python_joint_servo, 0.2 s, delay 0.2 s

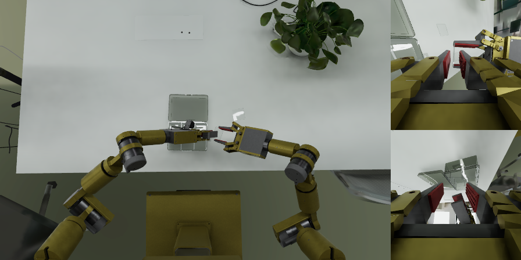R joints -75 96 -114 118 33 -95 -31, 479 -110 132, 26 71 -66, -94 33 -1, 42. L joints -120 -98 138 -93 -40 72 -49, 481 -75 150, 12 -77 -63, -21 -64 74, 17. Camera 323 -14 1356, 14 0 -99, -1 -100 0
right.servo_j([-1.313, 1.682, -1.987, 2.063, 0.572, -1.651, -0.546])
right.gripper.move(0.042)
left.servo_j([-2.101, -1.717, 2.417, -1.631, -0.693, 1.249, -0.858])
left.gripper.move(0.017)

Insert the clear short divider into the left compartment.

right.gripper.move(0.041)
left.servo_j([-2.110, -1.709, 2.443, -1.603, -0.698, 1.212, -0.858])
left.gripper.move(0.000)
